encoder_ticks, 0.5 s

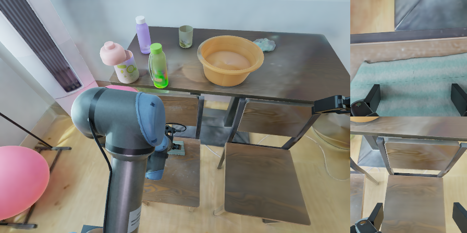R joints -73 -53 -113 -78 81 15, 367 -372 567, 46 -3 -89, -2 -100 2, 87. L joints -98 -138 -129 20 91 -3, 509 101 7, 39 -4 -92, -9 -100 0, 88. Camera 74 -9 923, 58 8 -81, 9 -100 -4
1215,1441,765,1164,2970,2214,87,937,473,583,2280,3083,2012,88

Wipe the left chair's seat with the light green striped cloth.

1215,1441,765,1164,2970,2214,87,931,479,531,2311,3086,2007,88
